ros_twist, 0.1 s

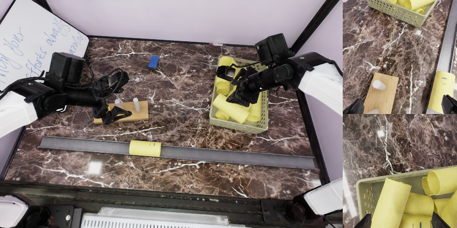R 371 -222 162, 29 40 -87, 91 -38 13, 66. L 321 137 185, 23 -73 -64, -94 -33 4, 87. Camera 0 5 724, 45 -3 -89, -2 -100 2

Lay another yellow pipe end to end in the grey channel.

right_twist: {linear: {x: 0.066, y: -0.121, z: 0.025}, angular: {x: 0.20, y: 0.00, z: -0.06}}
right_gripper: {position: 0.071}
left_twist: {linear: {x: -0.025, y: -0.048, z: 0.027}, angular: {x: -0.27, y: -0.08, z: -0.05}}
left_gripper: {position: 0.091}
